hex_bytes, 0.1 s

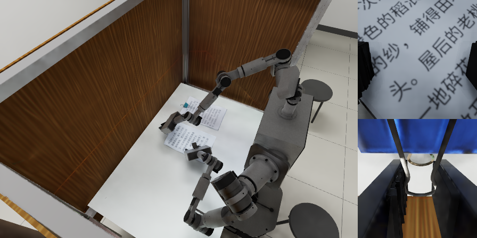R -117 1179 817, -55 78 28, -46 0 -89, 19. L 85 1187 646, -18 78 60, 96 0 29, 72. Camera 1207, 0 80 60, 100 0 0

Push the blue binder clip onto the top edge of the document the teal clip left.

81E7FF7E8808801809FFF800800800800800800000
